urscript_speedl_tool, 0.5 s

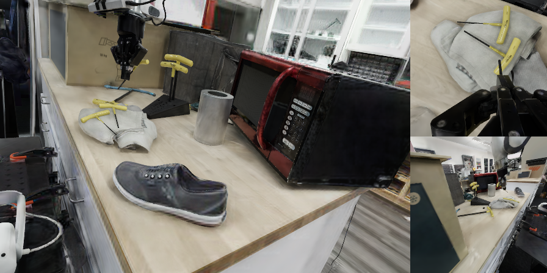R -210 147 724, 3 95 -31, -84 20 51, 3. Camera 307, 7 38 92, 98 -18 0

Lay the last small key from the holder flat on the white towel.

speedl(in_tool([0.063, -0.069, 0.083, 0.06, 0.52, -0.49]), a=5)
rq_move(255)
